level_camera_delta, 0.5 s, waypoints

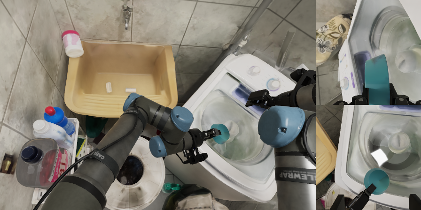R 421 516 246, -4 97 24, 86 16 -49, 88. L 369 735 230, 89 36 27, -36 93 -5, 28. Camera 1721, 14 89 43, 99 -15 0

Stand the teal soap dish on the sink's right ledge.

R502394478518465474500 L500500500500500500472
